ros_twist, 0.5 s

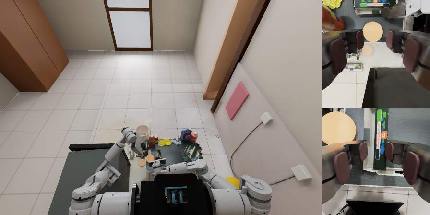R 462 43 56, 41 -7 -91, 9 -99 12, 47. L 491 180 197, 1 -28 -96, -100 -3 -1, 57. Camera -86 66 1549, 65 -3 -76, -3 -100 2

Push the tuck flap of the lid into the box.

right_twist: {linear: {x: 0.000, y: 0.002, z: -0.004}, angular: {x: 0.00, y: -0.01, z: 0.00}}
right_gripper: {position: 0.046}
left_twist: {linear: {x: 0.000, y: 0.000, z: 0.000}, angular: {x: 0.00, y: 0.00, z: 0.00}}
left_gripper: {position: 0.057}
